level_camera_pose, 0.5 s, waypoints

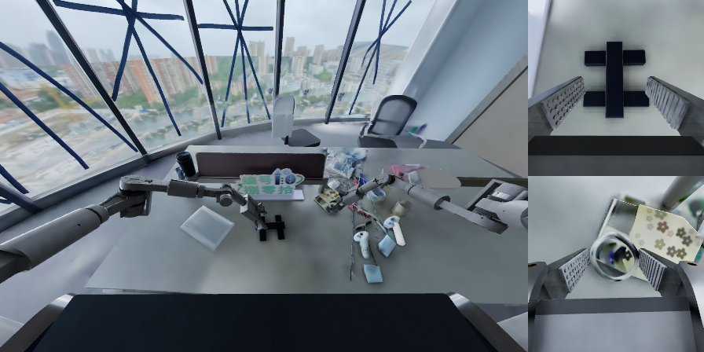R 442 757 551, -30 92 23, 60 -1 80, 65. L 10 725 421, 52 86 4, 6 1 -100, 78. Base. Camera 811, 0 68 73, 100 0 0
R610689388470592523560499580065 L503681355552586504506501400078 B500500500

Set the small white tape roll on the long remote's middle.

R610686388470592523560500580059 L496678355552586504506501400080
